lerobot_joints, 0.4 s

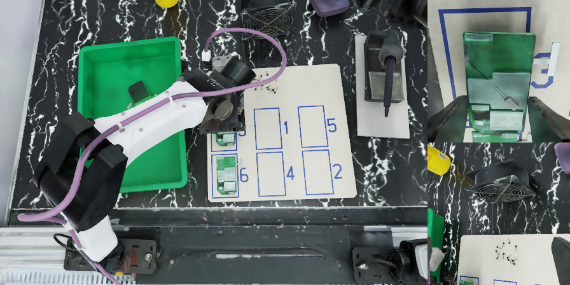R joints 9 81 81 -23 -11 28, 418 -190 331, 87 33 -38, 11 -86 -49, 88. L joints -40 109 74 -41 -9 -42, 293 64 41, 30 -3 -95, 4 -100 5, 43. Camera 3 11 850, 29 9 -95, 4 -100 -8
{"right_j1.pos": 8.6, "right_j2.pos": 81.3, "right_j3.pos": 81.3, "right_j4.pos": -23.1, "right_j5.pos": -11.1, "right_j6.pos": 28.0, "right_grip.pos": 100, "left_j1.pos": -40.3, "left_j2.pos": 109.2, "left_j3.pos": 74.2, "left_j4.pos": -40.5, "left_j5.pos": -9.5, "left_j6.pos": -42.0, "left_grip.pos": 49}

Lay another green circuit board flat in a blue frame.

{"right_j1.pos": 8.6, "right_j2.pos": 81.3, "right_j3.pos": 81.3, "right_j4.pos": -23.1, "right_j5.pos": -11.1, "right_j6.pos": 28.0, "right_grip.pos": 100, "left_j1.pos": -40.5, "left_j2.pos": 109.4, "left_j3.pos": 73.7, "left_j4.pos": -39.1, "left_j5.pos": -11.7, "left_j6.pos": -42.1, "left_grip.pos": 34}
